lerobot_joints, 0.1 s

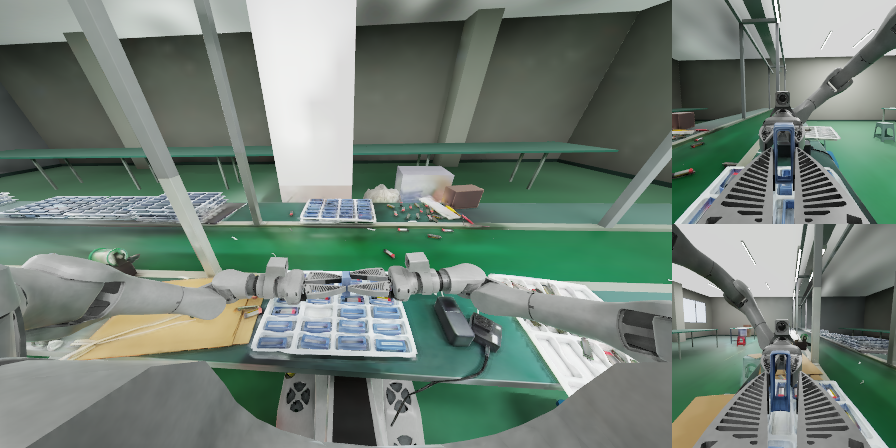R joints -51 -60 -72 -83 64 34 63, 158 -12 148, 0 100 -1, 100 0 1, 38. L joints 22 57 119 -78 -81 -54 -60, 154 23 143, 0 -100 0, -100 0 0, 25. Base. Camera -236 24 577, 86 2 -50, 1 -100 -2
{"right_j1.pos": -50.6, "right_j2.pos": -59.6, "right_j3.pos": -71.6, "right_j4.pos": -82.9, "right_j5.pos": 63.9, "right_j6.pos": 33.8, "right_j7.pos": 63.3, "right_grip.pos": 32, "left_j1.pos": 22.1, "left_j2.pos": 57.1, "left_j3.pos": 118.5, "left_j4.pos": -78.4, "left_j5.pos": -81.2, "left_j6.pos": -53.7, "left_j7.pos": -60.2, "left_grip.pos": 21, "forward.pos": 0.0, "left.pos": 0.0, "turn_left.pos": 0.0}

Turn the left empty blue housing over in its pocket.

{"right_j1.pos": -50.6, "right_j2.pos": -59.6, "right_j3.pos": -71.7, "right_j4.pos": -83.1, "right_j5.pos": 63.9, "right_j6.pos": 33.6, "right_j7.pos": 63.3, "right_grip.pos": 0, "left_j1.pos": 22.1, "left_j2.pos": 57.1, "left_j3.pos": 118.5, "left_j4.pos": -78.3, "left_j5.pos": -81.3, "left_j6.pos": -53.7, "left_j7.pos": -60.1, "left_grip.pos": 0, "forward.pos": -0.1, "left.pos": 0.0, "turn_left.pos": 0.0}
